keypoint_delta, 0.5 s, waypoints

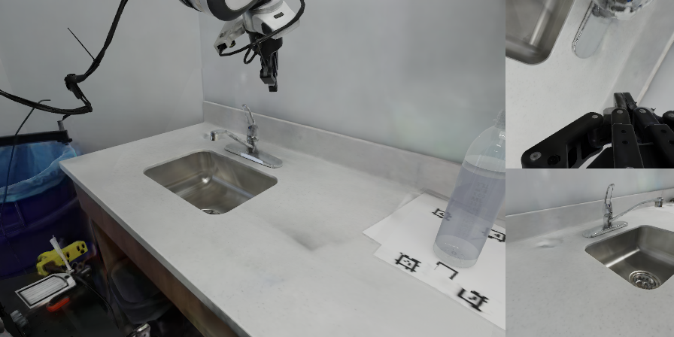R 53 138 772, 17 89 43, 18 -46 87, 0. Camera 404, 0 44 90, 100 0 0

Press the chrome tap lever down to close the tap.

R455507609536498480511508480
